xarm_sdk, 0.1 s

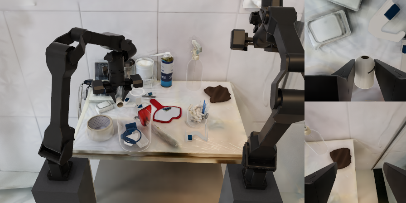R 321 -319 291, 72 -4 -70, -6 -100 0, 61. L 316 159 63, 0 1 -100, 34 -94 -1, 23. Camera -610 -26 741, 80 5 -59, 6 -100 0
right.set_servo_cartesian([321.3, -318.8, 291.3, -179.8, -45.8, -3.8])
right.set_gripper_position(605)
left.set_servo_cartesian([315.6, 159.3, 63.0, -179.4, 0.1, 19.7])
left.set_gripper_position(223)

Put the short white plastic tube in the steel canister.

right.set_servo_cartesian([321.2, -318.7, 291.5, -179.8, -45.7, -3.8])
right.set_gripper_position(603)
left.set_servo_cartesian([337.4, 155.6, 73.1, -180.7, -3.1, 17.3])
left.set_gripper_position(175)
